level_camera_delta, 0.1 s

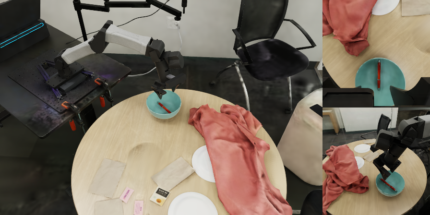R 19 943 972, 26 93 -24, -81 8 -58, 73. Camera 1070, 0 73 68, 100 1 0

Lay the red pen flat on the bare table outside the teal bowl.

R492515502501502506500
